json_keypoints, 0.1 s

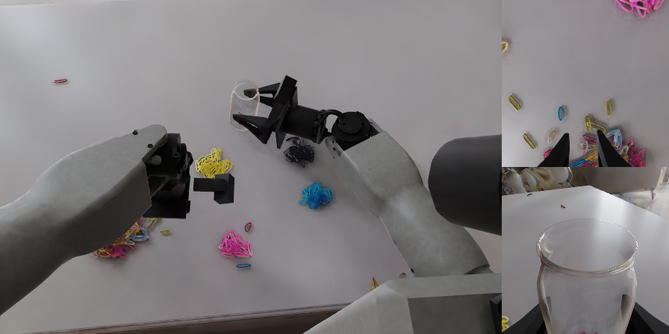R 599 77 57, 42 89 -18, 90 -43 0, 54. L 400 215 76, 1 -3 -100, -100 9 -2, 20. Camera 98 165 938, 39 -10 -92, -7 -99 7
{"right": {"points": [548.7, -29.4, 79.0, 565.6, 93.0, 57.0, 632.3, 61.6, 57.0]}, "left": {"points": [398.2, 218.5, 196.4, 379.6, 216.5, 76.1, 419.7, 213.0, 76.8]}}

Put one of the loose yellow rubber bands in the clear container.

{"right": {"points": [547.8, -30.4, 77.9, 566.7, 91.1, 55.3, 629.7, 61.1, 55.0]}, "left": {"points": [383.6, 225.1, 181.7, 363.0, 225.2, 61.7, 403.9, 221.6, 61.7]}}
